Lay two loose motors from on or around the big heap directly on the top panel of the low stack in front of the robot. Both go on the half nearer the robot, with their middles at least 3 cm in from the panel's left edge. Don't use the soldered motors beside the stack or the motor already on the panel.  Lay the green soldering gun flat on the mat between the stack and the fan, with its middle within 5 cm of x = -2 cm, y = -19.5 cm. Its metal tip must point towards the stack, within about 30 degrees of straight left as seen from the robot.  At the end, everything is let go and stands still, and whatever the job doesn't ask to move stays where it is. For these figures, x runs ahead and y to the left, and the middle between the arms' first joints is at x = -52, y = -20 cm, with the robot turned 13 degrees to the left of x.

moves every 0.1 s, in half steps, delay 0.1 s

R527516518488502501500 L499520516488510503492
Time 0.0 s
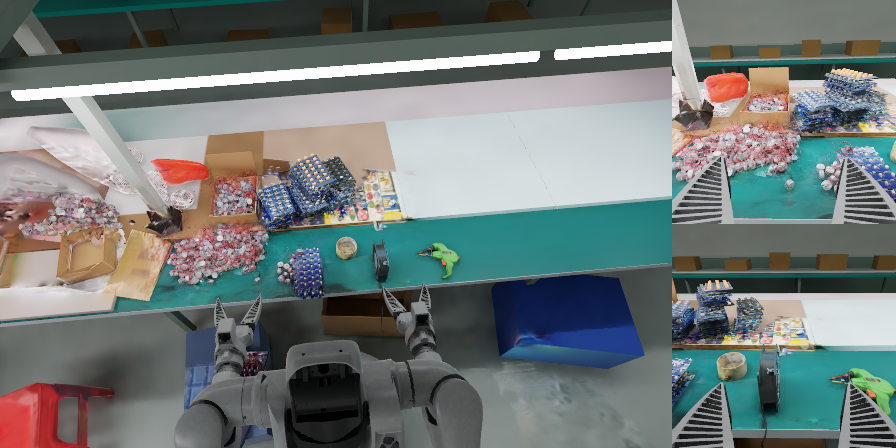C556 R544775370493539592600500507119e537723211 L412768362490535593600504509118e426719200

R553532538476506500495 L498540532475518506492
R568534559468508502488 L502544552469526508484
R573536570466508503490 L504546560467530510489
R584542580466508503489e614680749 L501548568465534511483e342624687
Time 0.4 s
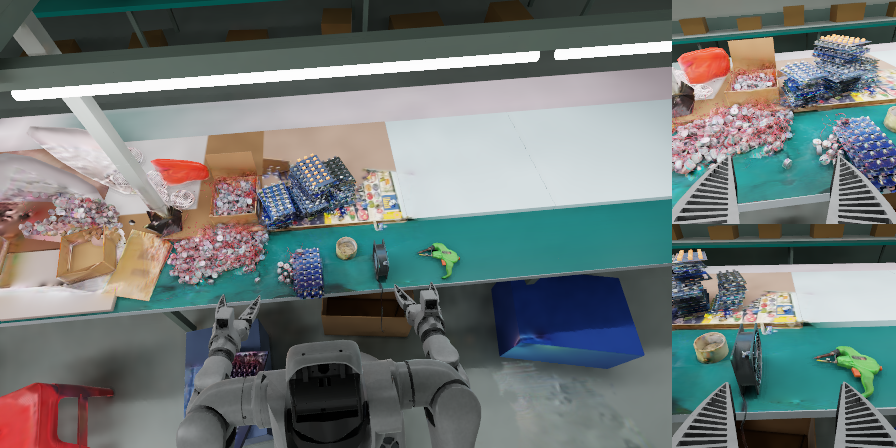C556 R555784376497555583600501503108e541742224 L411778367500552586600508495102e414733211

R559520565472506502493e657610704 L498522550479522508488e390568632
R581526568464506497500e723548715 L490524551479520508494e389530640
R607540574454506495493e752496729 L496552552465526509488
R640550587442508494492e772446749 L483554565463530515488
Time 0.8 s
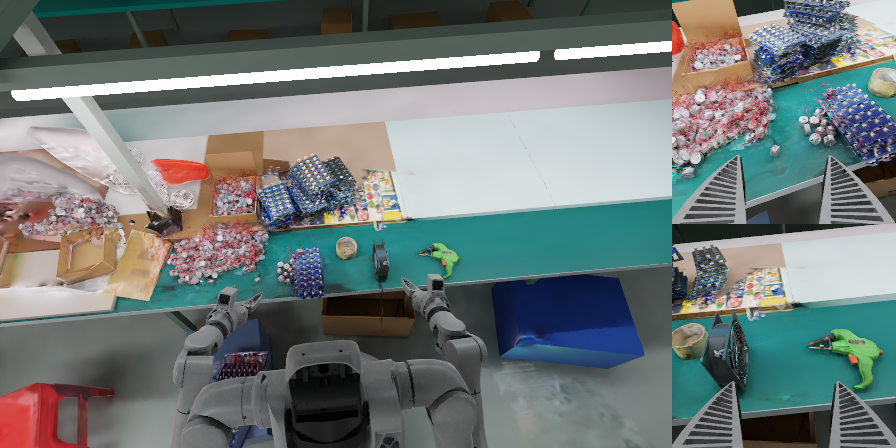C556 R560791384497566575600506499097e558759250 L413787376512567573597509476084e390745239

R673552601432512493488e789384764 L477568566454536519482e311322717
R706550612426516491493e774336779 L462576573446540522488e343290753
R728542617423522488490e736298786 L438562586448536526485e395286759
R754528619425528482493e671288785 L413544594456530527490e452324741
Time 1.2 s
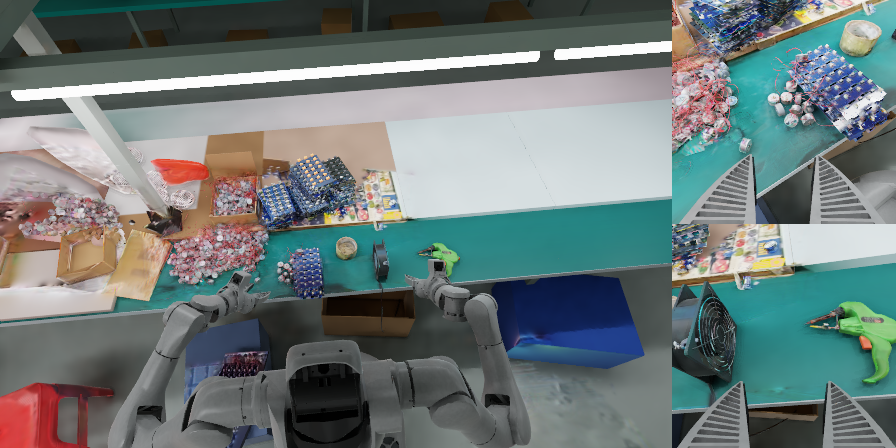C556 R564805393490583555599510502080e584754275 L420802383525584549587503451060e366728270

R760504612439532479492e600314752 L411526590464522523488e489370700
R755474607455536479500e536356717 L413514592470518522493e511402675
R693454578475530486500e511404643 L428494577483510515500e511430619
R620446555490520493500e504438583 L445474562493504510500e507450569
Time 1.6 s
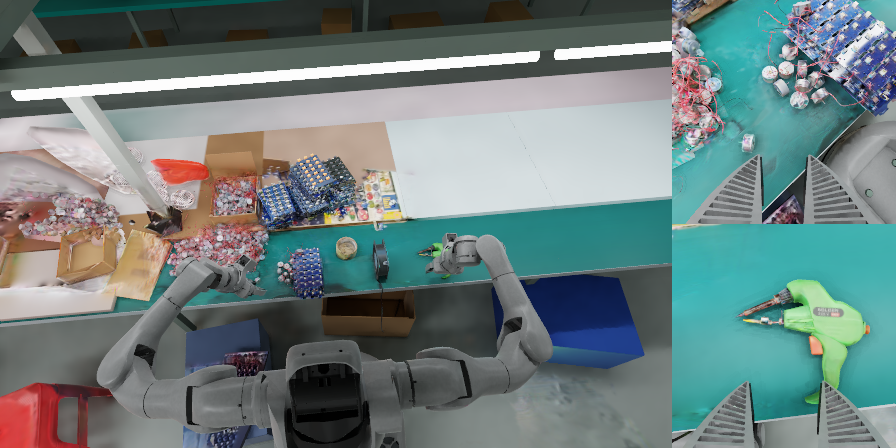C556 R590816404500597524600502492070e599735309 L414813389522594524578498438045e362711299

R549450542504510498500 L472458554506498504500
R503484514 L495484518
hold
hold
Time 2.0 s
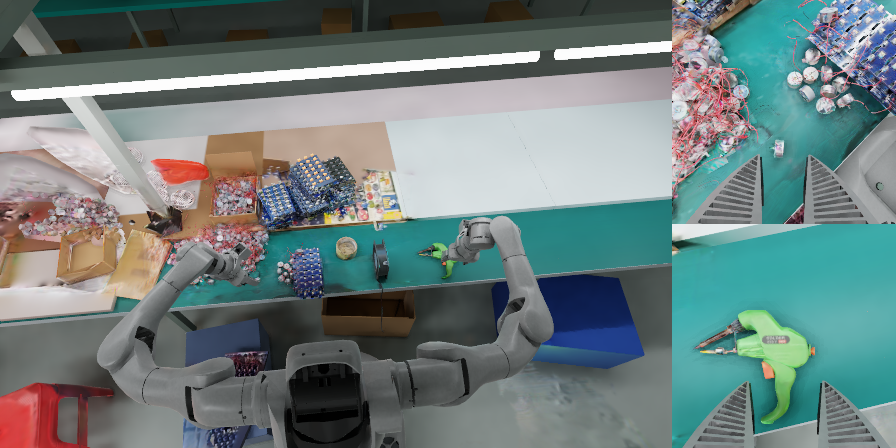C556 R601810410504597523599500485070e599729318 L409809397519595524578500437045e363706307

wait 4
R494524502500498500500 L499524514500508500500
R488548503 L498548526500514500500
R492554503 L503542534504510498500
R496550504e502498500 L508532529504504498500
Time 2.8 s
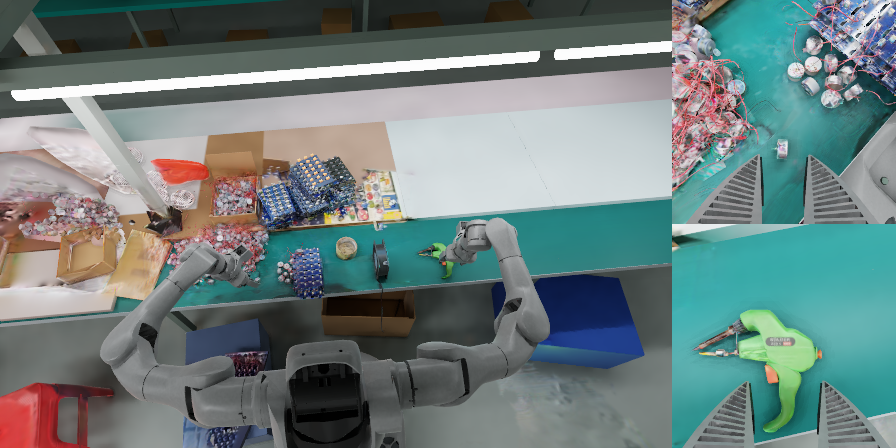C556 R599815411503597523599500487070e598730319 L408816399520595522575500433045e364707310

R500534504e510486499 L509528513
R515502517 L508518505
R513496513 L504508502
R508500505 L502504500e500494506
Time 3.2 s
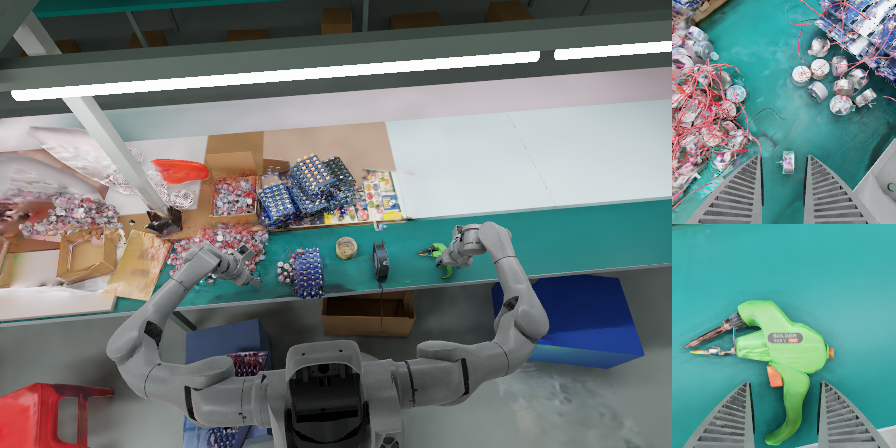C556 R598821411503597523599501487070e599730319 L409820401521595523574500433045e365709312

R506500502 Le500492506
R506500502 L499496508
R506500502 L500498504
R506500502
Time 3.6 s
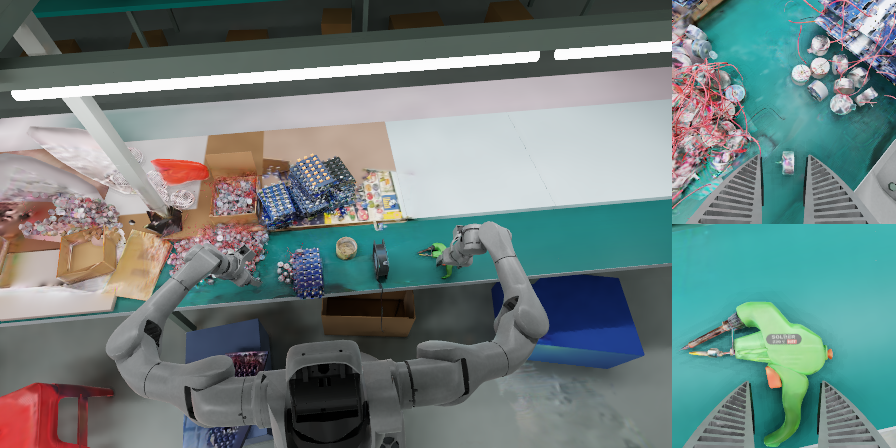C556 R598821412503597523599500486070e599730319 L409821401520595523574500433045e365708312

hold
hold
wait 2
R500508502 L504508500
R502516504 L506516502
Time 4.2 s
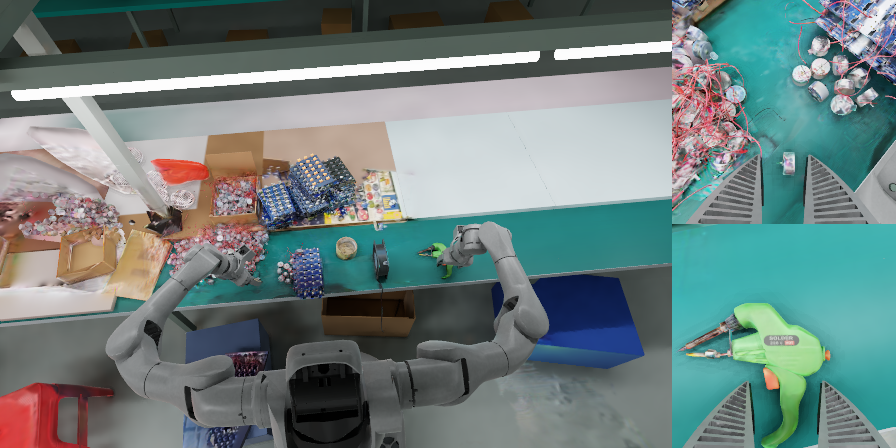C556 R599821412503597523599500486070e599730319 L410821402521595523574501432045e365708312

R498512504500498500465 L504514504500500500460
R496502502500498500465e504492502 L500506502500500502460
R498498500500500502485e506492500 L496502504500500502474
R500496502500500502494 L496502502500500502482
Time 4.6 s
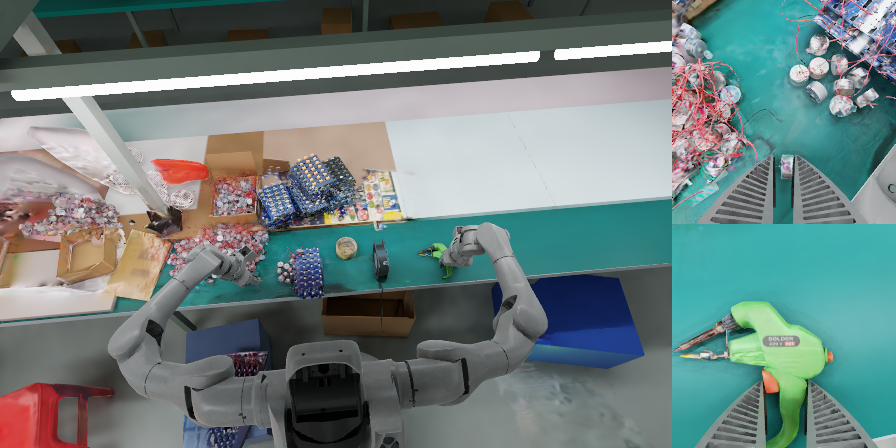C556 R599823412503597523599499487042e598730319 L411822402521595523574500432018e366709313

R498498502500500500494 L496502502500500502482
R498498500500500500494 L496502502500500502482
R498478500500500500460 L492480497
R498456500 L487458491
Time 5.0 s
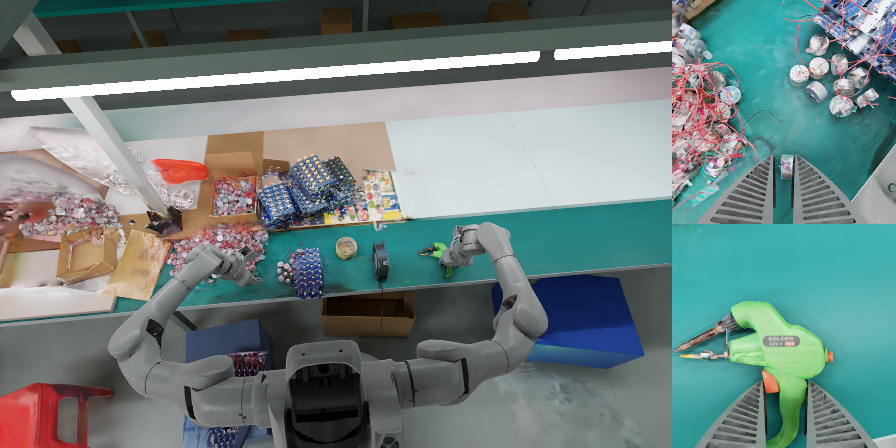C556 R599822412503597523599500487042e599729319 L410822402520595523573500432018e365707312

R502434500 L483432485
R502418502e524454502 L479422480
R504446504e518464501 L483452489
R513474511 L490484495
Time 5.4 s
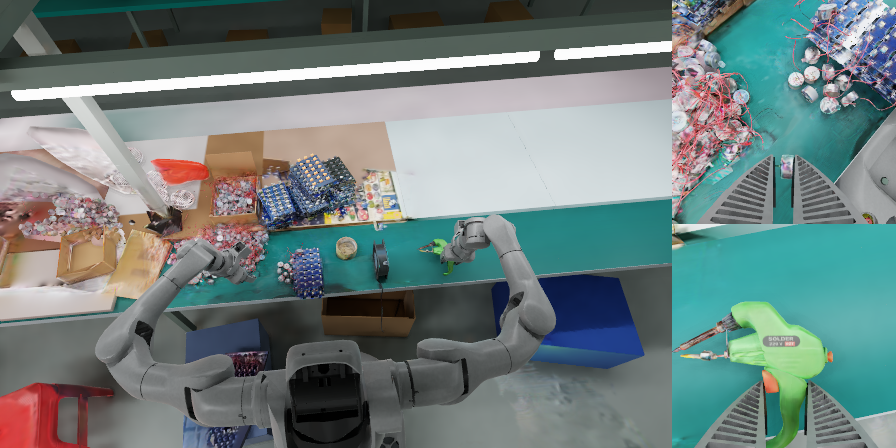C556 R598811411503598522599500487042e601725319 L408810399521595523573500432018e363703310

R504494504 L498498496
hold
hold
hold
hold
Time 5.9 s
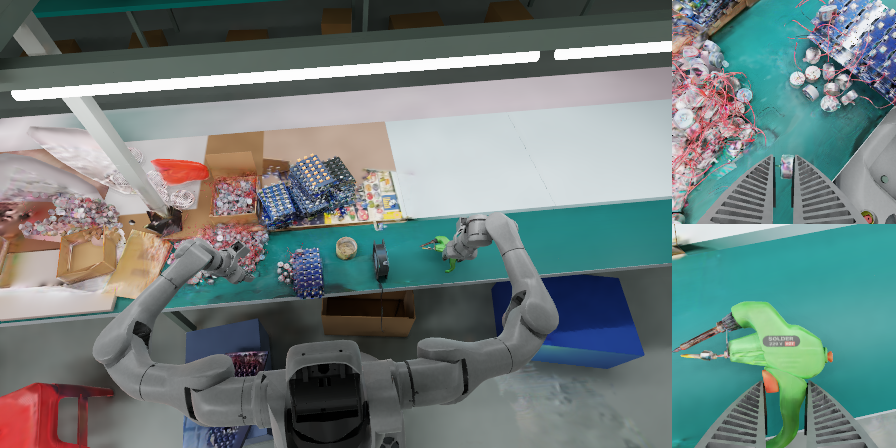C556 R599809412503597523599500487042e602723319 L407809399520595523573501432018e362702309

hold
R492464497 L518494501
R484426493500502500490 L534488505
R473400488500504500490 L550484508
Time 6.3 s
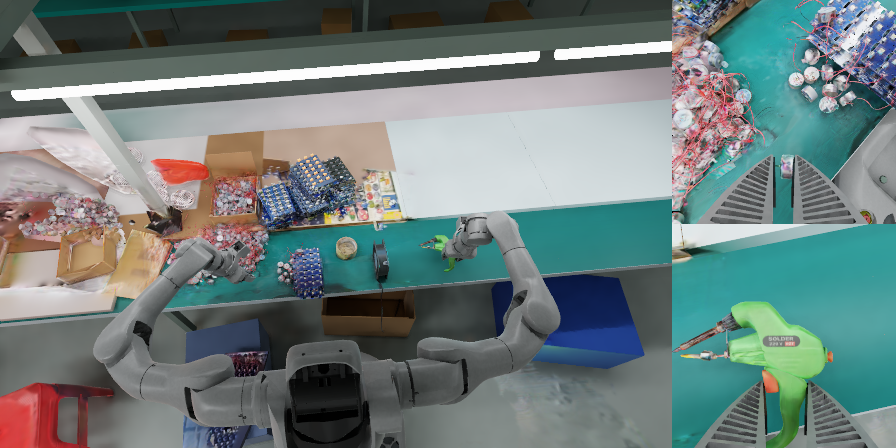C556 R596802411503597522599500486042e604719319 L410808399520595522574501432018e363702310

R461392485e537412483 L556482508
R433408487504504498490e540386479 L564482507
R437414513510506499490e527398488 L568482507e513480537
R425414512512508501490e517396489 L537482513
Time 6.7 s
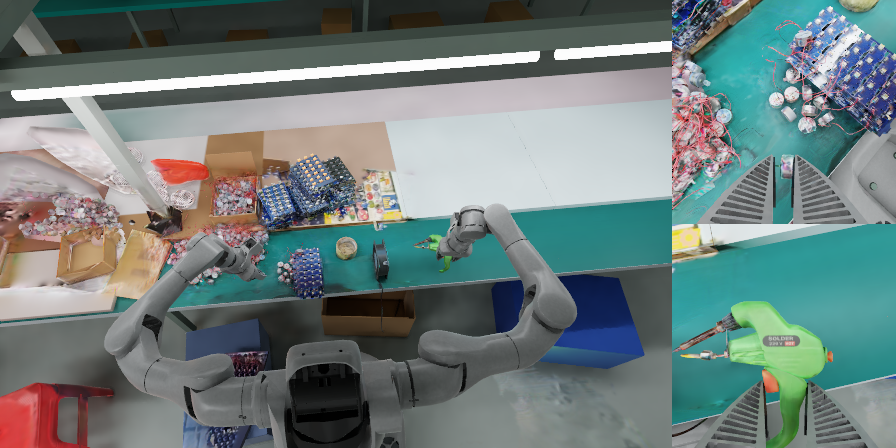C556 R588794405504598518599499486042e608709318 L421806398520596521574499432018e365704315

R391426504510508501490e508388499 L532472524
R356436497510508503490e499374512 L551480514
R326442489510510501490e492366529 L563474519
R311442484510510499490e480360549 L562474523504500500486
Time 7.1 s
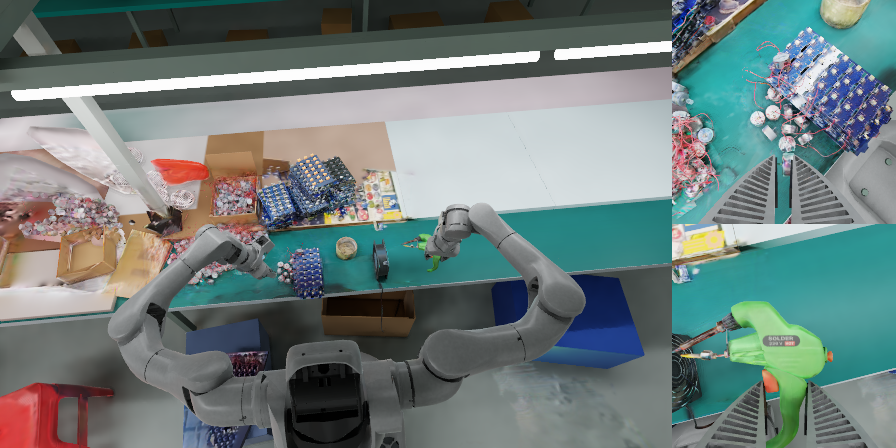C556 R575791404503598518599500483042e608697319 L431802400520596521574500432007e368700322

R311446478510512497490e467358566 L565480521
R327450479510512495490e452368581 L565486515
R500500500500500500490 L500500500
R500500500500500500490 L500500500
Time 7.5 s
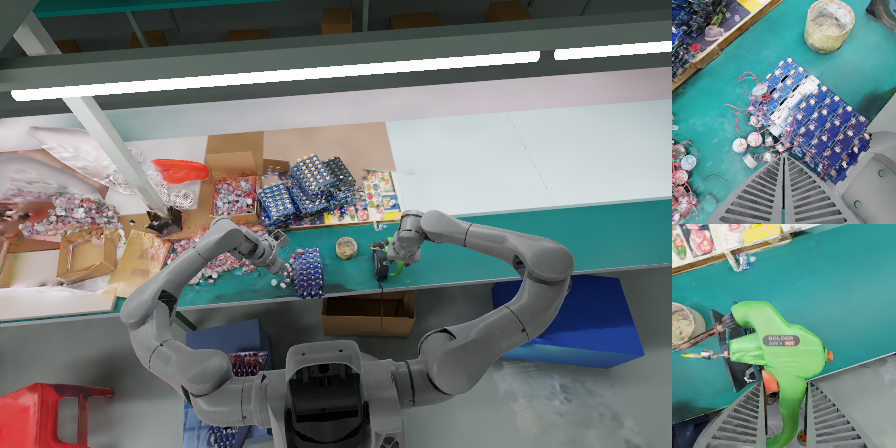C556 R546787398503598519598501478042e604680329 L442799402521595522573500432000e373698329

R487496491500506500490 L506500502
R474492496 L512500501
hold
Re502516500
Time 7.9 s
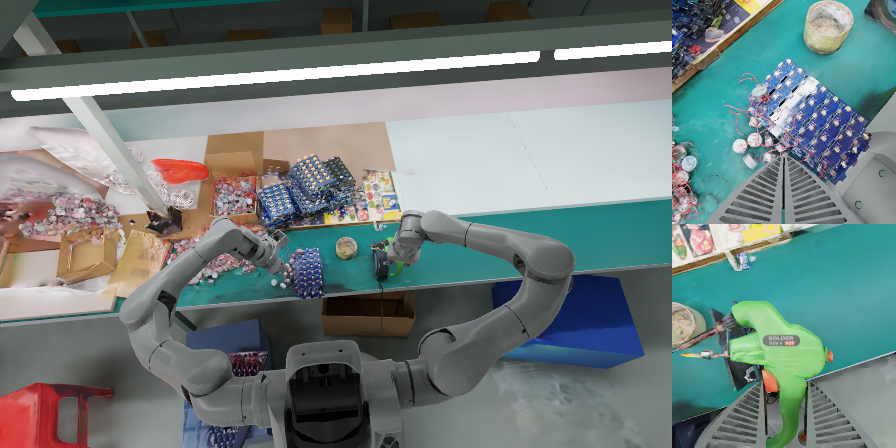C556 R545786398503598519597501476042e604678329 L442799402521595523573501432000e373698328

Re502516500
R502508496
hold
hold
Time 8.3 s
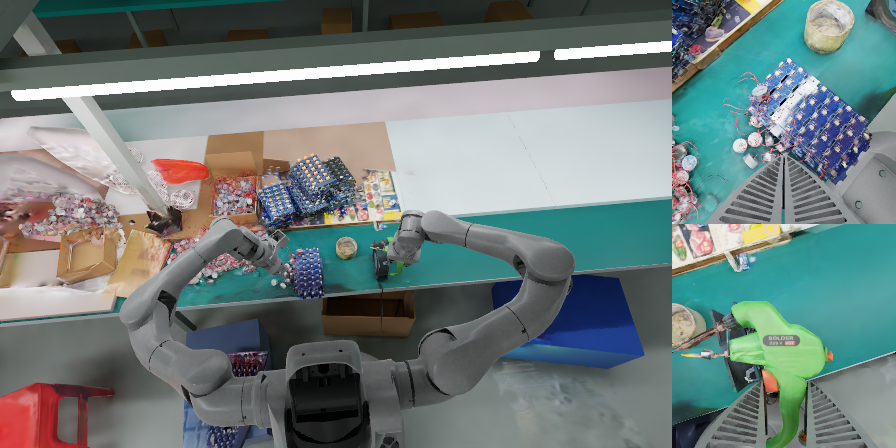C556 R545786398503598519597501476042e604680329 L442799402520595523573501432000e373698328

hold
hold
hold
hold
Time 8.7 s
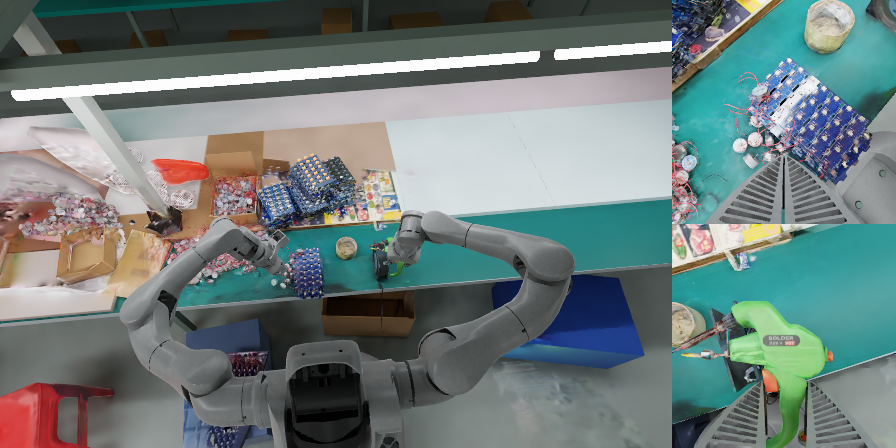C556 R545787398503598519597501477042e604680329 L442799402520595523573501432000e372698328

hold
R464496497 L482512495498510500538
R428494491502502498490 L465524491498520500538
R401496483 L451530486500526500526
R391498480502502496490e428456579 L448524492502528498506e474454470
